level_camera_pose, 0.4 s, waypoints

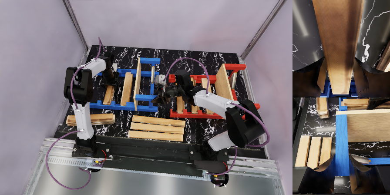R 27 754 438, -93 36 7, 8 1 100, 23. L -237 881 589, 1 99 16, 99 1 -10, 46. Camera 899, -1 86 51, 100 1 0
R507689359407536507508501600023 L441720397501599516599501490046

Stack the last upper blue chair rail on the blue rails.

R507689359406535507507501600000 L430720398492598517599510492003
